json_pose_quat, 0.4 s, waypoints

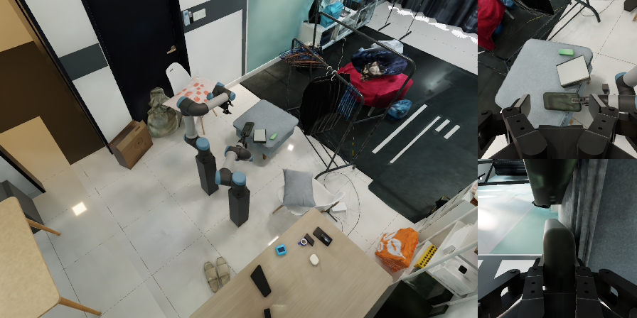R 616 342 390, 89 45 0, 0 0 -100, 26. L 443 365 870, 63 -29 -72, -74 -52 -43, 70. Camera -817 -1176 2728, 39 45 -80, 75 -66 0
{"right": {"position": [0.616, 0.342, 0.390], "rotation": [0.602, -0.602, 0.371, -0.371], "gripper": 0.026}, "left": {"position": [0.443, 0.365, 0.870], "rotation": [0.045, -0.788, 0.489, -0.372], "gripper": 0.070}}

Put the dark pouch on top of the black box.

{"right": {"position": [0.609, 0.342, 0.485], "rotation": [0.601, -0.603, 0.371, -0.370], "gripper": 0.000}}
